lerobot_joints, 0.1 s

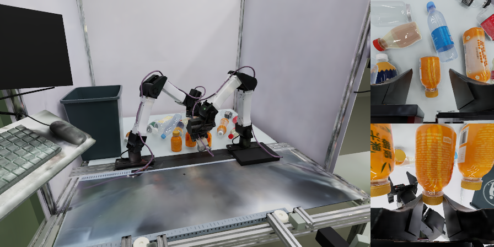R joints 102 92 50 -45 54 -94, 100 -17 132, 79 19 -58, -25 97 -2, 39. L joints -59 114 76 4 -22 -19, 323 -121 112, 72 -46 -52, -49 -87 8, 81. Camera -994 251 608, 91 -19 -37, -22 -98 -2
{"right_j1.pos": 102.0, "right_j2.pos": 92.3, "right_j3.pos": 50.0, "right_j4.pos": -45.1, "right_j5.pos": 53.8, "right_j6.pos": -94.3, "right_grip.pos": 45, "left_j1.pos": -58.9, "left_j2.pos": 114.0, "left_j3.pos": 75.7, "left_j4.pos": 4.2, "left_j5.pos": -22.0, "left_j6.pos": -19.4, "left_grip.pos": 94}

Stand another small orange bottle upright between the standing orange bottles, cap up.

{"right_j1.pos": 102.2, "right_j2.pos": 94.6, "right_j3.pos": 48.1, "right_j4.pos": -42.2, "right_j5.pos": 53.2, "right_j6.pos": -94.9, "right_grip.pos": 0, "left_j1.pos": -59.2, "left_j2.pos": 114.6, "left_j3.pos": 75.3, "left_j4.pos": 6.0, "left_j5.pos": -23.8, "left_j6.pos": -20.0, "left_grip.pos": 94}
